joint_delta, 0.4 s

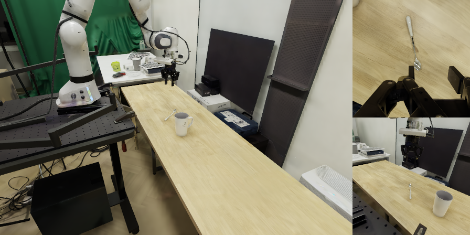R joints 2 27 -1 -127 -5 149 -20, 517 5 228, -11 -5 -99, -43 90 0, 50. Camera -55 -1130 685, 42 76 -49, 88 -48 0

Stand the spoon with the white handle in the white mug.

R507620494588467513474501
